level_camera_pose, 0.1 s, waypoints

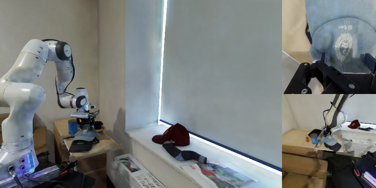R -433 449 1326, 4 98 20, -99 1 16, 79. Camera 516, 0 11 99, 100 -2 0
R392612581504598520401501516079

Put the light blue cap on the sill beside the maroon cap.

R392612582504598520401500515039
